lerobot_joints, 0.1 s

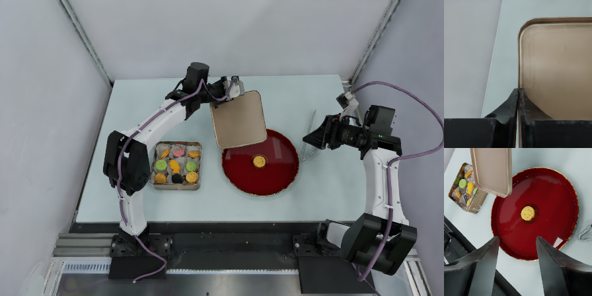R joints -19 67 59 -41 -57 -12, 287 -256 246, 60 68 -42, 48 -73 -49, 46. L joints -28 113 96 -12 33 51, 473 -15 240, 41 -82 -39, -83 -16 -53, 2. Camera -175 0 967, 51 3 -86, 1 -100 -3
{"right_j1.pos": -18.8, "right_j2.pos": 67.2, "right_j3.pos": 59.1, "right_j4.pos": -41.4, "right_j5.pos": -56.8, "right_j6.pos": -11.5, "right_grip.pos": 54, "left_j1.pos": -27.9, "left_j2.pos": 112.6, "left_j3.pos": 96.1, "left_j4.pos": -11.8, "left_j5.pos": 33.0, "left_j6.pos": 51.2, "left_grip.pos": 2}

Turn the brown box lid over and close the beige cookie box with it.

{"right_j1.pos": -17.0, "right_j2.pos": 68.2, "right_j3.pos": 57.0, "right_j4.pos": -38.2, "right_j5.pos": -66.4, "right_j6.pos": -11.2, "right_grip.pos": 54, "left_j1.pos": -31.2, "left_j2.pos": 108.0, "left_j3.pos": 94.1, "left_j4.pos": -8.8, "left_j5.pos": 36.6, "left_j6.pos": 56.9, "left_grip.pos": 0}
